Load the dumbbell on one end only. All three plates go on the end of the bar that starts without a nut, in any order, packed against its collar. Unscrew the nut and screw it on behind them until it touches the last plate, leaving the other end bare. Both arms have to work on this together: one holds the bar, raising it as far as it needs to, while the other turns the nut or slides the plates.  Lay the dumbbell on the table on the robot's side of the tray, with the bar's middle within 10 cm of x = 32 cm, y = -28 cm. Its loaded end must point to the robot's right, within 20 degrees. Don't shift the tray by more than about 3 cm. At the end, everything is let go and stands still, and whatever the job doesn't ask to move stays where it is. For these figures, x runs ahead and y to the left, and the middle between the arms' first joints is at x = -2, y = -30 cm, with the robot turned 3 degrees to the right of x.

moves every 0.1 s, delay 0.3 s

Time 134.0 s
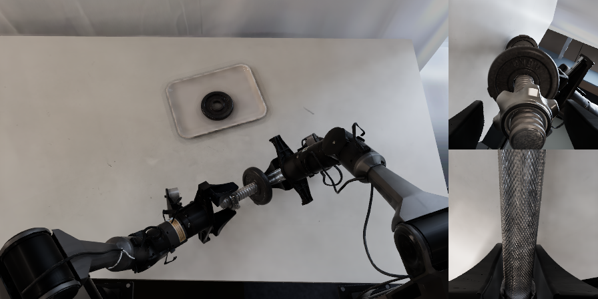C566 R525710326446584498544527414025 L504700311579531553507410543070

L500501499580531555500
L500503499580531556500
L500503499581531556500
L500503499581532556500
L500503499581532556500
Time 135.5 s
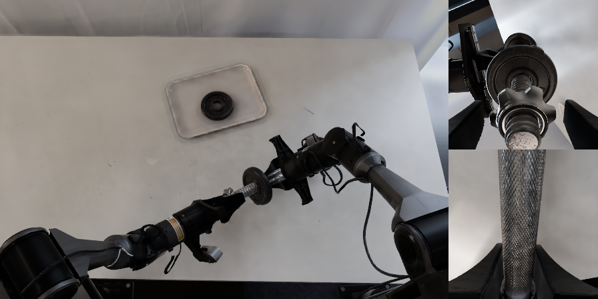C566 R525710326446584498544527414025 L504700311577535553447581524070

hold
hold
hold
hold
hold
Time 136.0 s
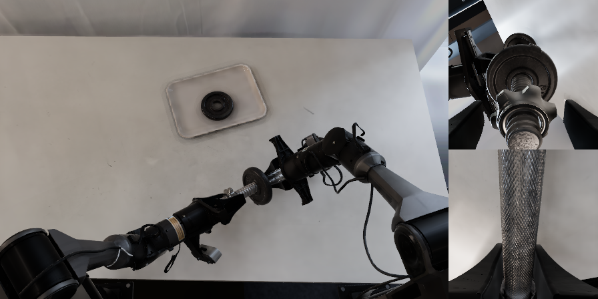C566 R525710326446584498544527414025 L504699311577535553446580526070

L500500500500500499495
L500500500500500499495
L500500500500500499492
L500500500500500499492
L500500500500500500492
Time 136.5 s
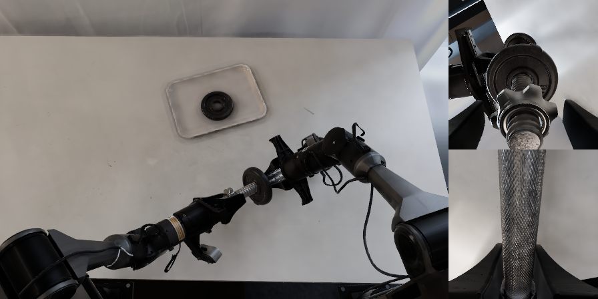C566 R525710326446584498544527414025 L504699311577535553446580525066

L500501500500500500492
L500502499500500500492
L500501499500500500492
L500501500500500500495
L500501499500500500495
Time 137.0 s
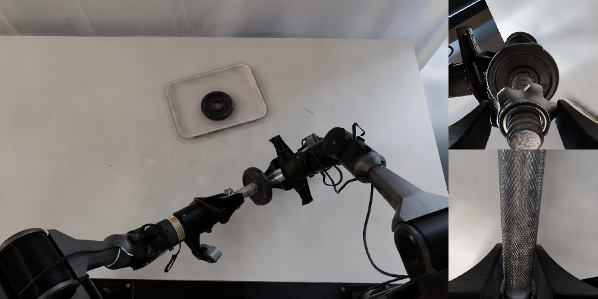C566 R525710326446584498544527414025 L504699311577535553446581525056

L499501499480493487506
L498501499461486473500
L498501499441478460500
L499500498432475454500
L499500499427473451500
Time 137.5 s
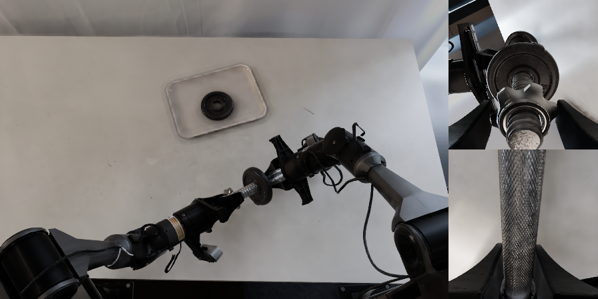C566 R525710326446584498544527414025 L504699311577535553455589507056

L499500499426472450500
L500500499426472449500
L500500499426472449500
L498499499430473452500
L497499499434475455500
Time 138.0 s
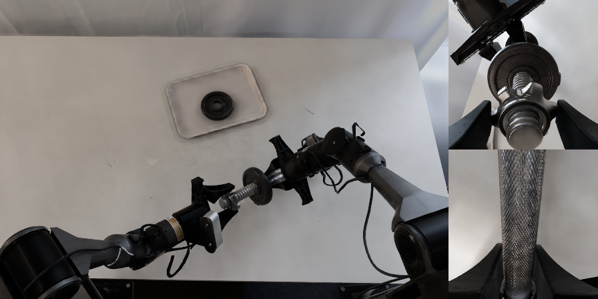C566 R525710326446584498544527414025 L504699311579535551526556421056

L498499499433474454500
L498499499430473452500
L498499500427472451500
L498499500427471450500
L498500500426471450500
